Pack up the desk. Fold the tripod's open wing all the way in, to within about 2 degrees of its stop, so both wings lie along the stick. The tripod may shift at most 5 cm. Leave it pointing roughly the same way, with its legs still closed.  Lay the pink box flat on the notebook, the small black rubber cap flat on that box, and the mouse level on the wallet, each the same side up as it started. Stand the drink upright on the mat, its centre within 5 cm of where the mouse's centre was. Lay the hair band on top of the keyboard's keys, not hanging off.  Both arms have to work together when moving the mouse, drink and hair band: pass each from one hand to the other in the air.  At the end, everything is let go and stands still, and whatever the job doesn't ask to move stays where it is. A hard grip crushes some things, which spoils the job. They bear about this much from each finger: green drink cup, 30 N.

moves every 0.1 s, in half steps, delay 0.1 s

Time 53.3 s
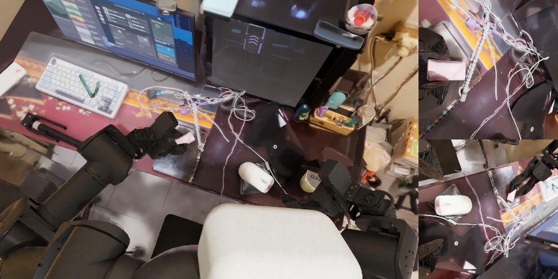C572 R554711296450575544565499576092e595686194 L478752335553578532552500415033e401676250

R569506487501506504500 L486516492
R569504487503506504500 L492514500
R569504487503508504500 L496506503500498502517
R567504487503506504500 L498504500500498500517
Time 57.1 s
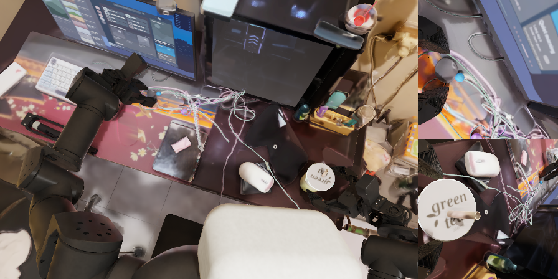C572 R580741302448564557574500567092e583689185 L448758383542585532560500420053e415671284

R500498502500500500495 L498500500500498500490
R502498502500500500490 L498500502500498500490
R502498502500500500490 L500498500500500498490
R502498502500500500490 L500500500500500498490
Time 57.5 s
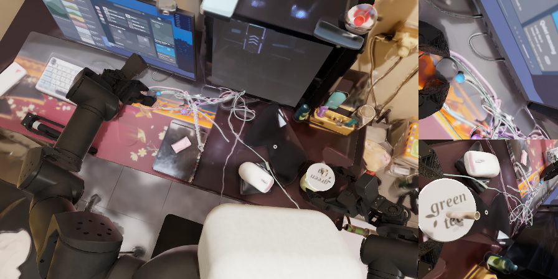C572 R580741302448564557574500567082e583689186 L448759382542585532561500420042e415671284

R500498500500500500490 L498500500500500500490
R500500500500500500490 L498500500500500500490
R500500500500500500495 L498500500500500500495
R500500500500500500495 L498500500500500500495
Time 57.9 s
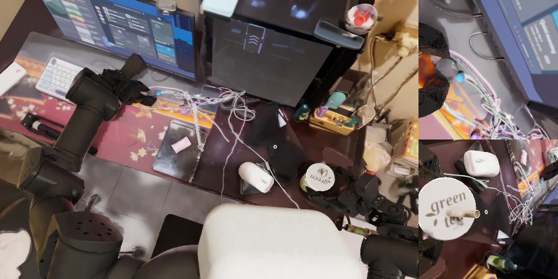C572 R580741302448564557574500567080e583689186 L448758383542585532561499420041e415671284

R500492500500500500495 L498490500500500500495
R500484500500500500505 L498480500500500500505
R495462505 L507464493
R491448508502498500500 L511458482
